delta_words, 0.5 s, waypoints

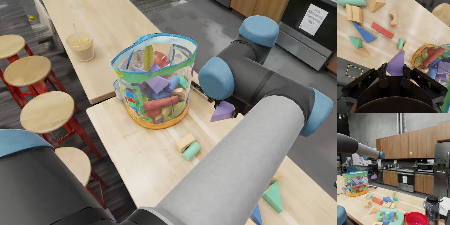R 181 527 429, -1 100 9, -86 -6 51, 45. Camera 790, 0 78 62, 100 0 0

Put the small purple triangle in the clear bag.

R left 123 up 79 away 145 tipaway 3 cw 7 tipleft 1 close 40
